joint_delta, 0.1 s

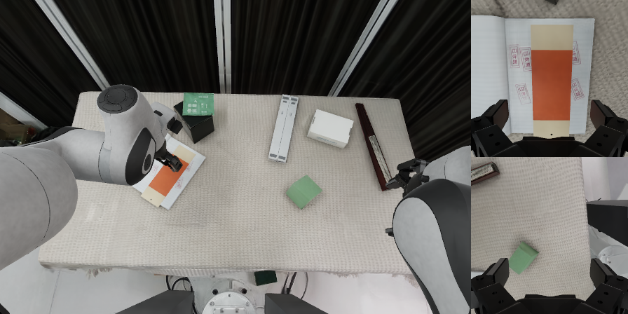R joints -6 -41 -4 -153 -3 112 47, 322 -314 323, 0 0 -100, -98 18 0, 85. L joints -5 8 0 -141 0 150 -20, 481 205 115, 1 0 -100, -50 -87 -1, 85. Camera 215 -2 854, 36 0 -93, 3 -100 2

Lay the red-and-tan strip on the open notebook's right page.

L500497500493500495500501
